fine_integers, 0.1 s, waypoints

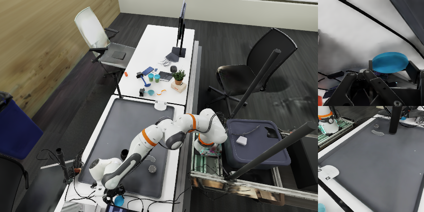R 534 521 44, -39 37 -84, -70 -72 1, 64. Camera 261 591 1258, 11 -59 -80, -98 -19 1
53354,52053,4360,-26209,10632,7773,6385

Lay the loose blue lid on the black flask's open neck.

56586,47924,11763,-25371,12108,7478,2329
